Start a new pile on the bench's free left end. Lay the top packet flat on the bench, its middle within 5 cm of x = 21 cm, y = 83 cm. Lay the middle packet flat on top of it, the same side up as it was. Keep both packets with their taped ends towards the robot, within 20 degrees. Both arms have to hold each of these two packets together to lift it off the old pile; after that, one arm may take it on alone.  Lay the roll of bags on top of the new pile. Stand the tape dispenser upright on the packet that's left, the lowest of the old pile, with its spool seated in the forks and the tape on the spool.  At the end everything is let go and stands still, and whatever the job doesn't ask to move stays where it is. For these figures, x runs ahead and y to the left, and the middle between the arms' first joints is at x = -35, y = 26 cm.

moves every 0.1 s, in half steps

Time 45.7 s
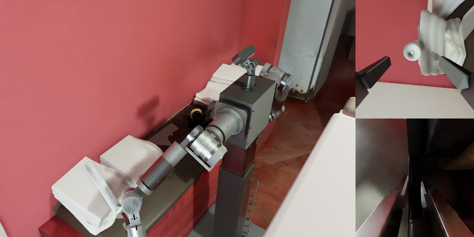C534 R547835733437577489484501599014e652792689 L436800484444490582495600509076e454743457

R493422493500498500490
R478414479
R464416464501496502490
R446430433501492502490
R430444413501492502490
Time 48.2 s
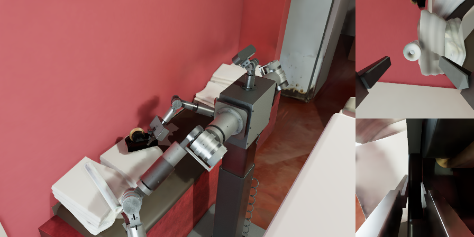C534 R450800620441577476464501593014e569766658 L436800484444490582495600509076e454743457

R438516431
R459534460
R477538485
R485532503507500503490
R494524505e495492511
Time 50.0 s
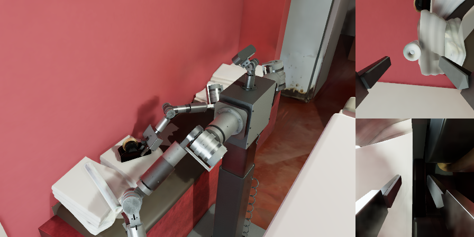C534 R443807610441577475461501592040e559753667 L436800484444490582495600509076e454743457

R527452513e518524519
R541434522e524532527
R562424524
R579422537
R576430541
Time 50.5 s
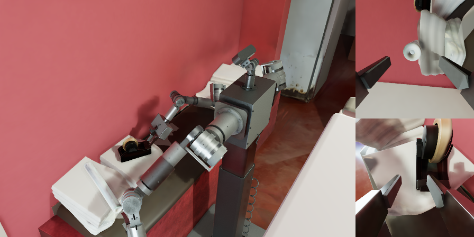C534 R458789616441577475461500592040e564758676 L436800484444490582495600509076e454743457

R570438538e532530531
R549458526e526530506
R531476509
R514492505
R504498502
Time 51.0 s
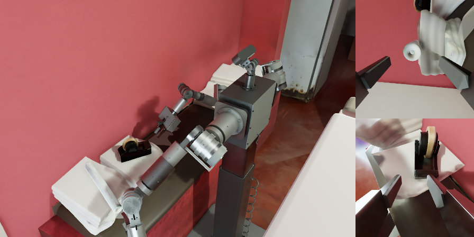C534 R467781620440576475461500592040e568762680 L436800484444490582495600509076e454743457

hold
hold
hold
hold
hold
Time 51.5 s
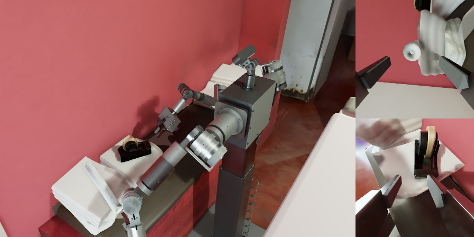C534 R467781620440576475461500592040e569762680 L436800484444490582495600509076e454743457

hold
hold
hold
hold
hold
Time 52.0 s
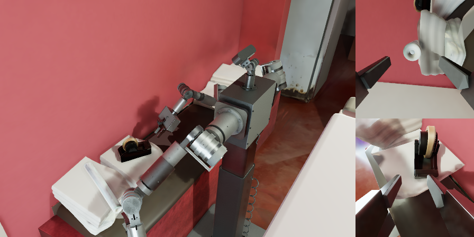C534 R467781620440576475461500592040e569762680 L436800484444490582495600509076e454743457

hold
hold
hold
hold
hold
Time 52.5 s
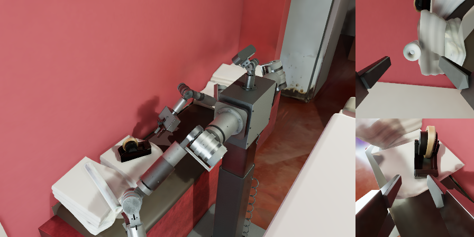C534 R467781620440576475461500592040e569762680 L436800484444490582495600509076e454743457

done
